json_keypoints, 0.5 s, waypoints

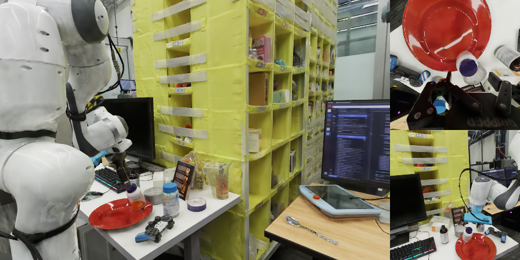R 438 248 145, 34 -5 -94, 65 74 19, 82. Camera -197 -475 489, 85 50 -14, 50 -86 -4
{"arm": {"points": [397.5, 254.2, 258.2, 404.8, 210.4, 135.6, 470.8, 285.6, 155.0]}}

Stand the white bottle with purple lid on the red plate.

{"arm": {"points": [408.5, 254.2, 223.2, 416.6, 210.6, 100.5, 482.8, 286.0, 120.7]}}
